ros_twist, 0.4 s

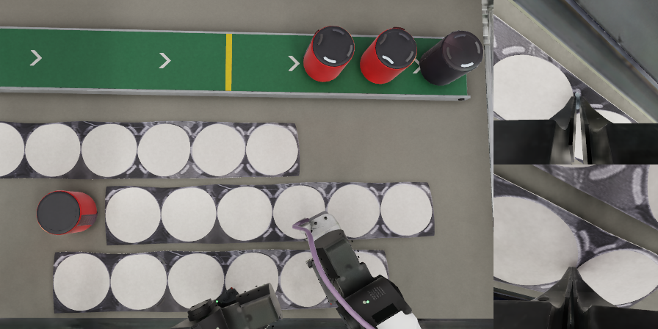R 166 -215 16, 14 5 -99, 45 -89 2, 0. L 110 -16 28, -25 -25 -94, -67 74 -3, 5. Camera 303 -12 878, 10 -3 -99, 1 -100 3

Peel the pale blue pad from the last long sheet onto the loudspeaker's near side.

right_twist: {linear: {x: 0.000, y: 0.000, z: 0.000}, angular: {x: 0.00, y: 0.00, z: 0.00}}
right_gripper: {position: 0.000}
left_twist: {linear: {x: 0.038, y: 0.081, z: 0.100}, angular: {x: 0.01, y: 0.00, z: 0.27}}
left_gripper: {position: 0.000}
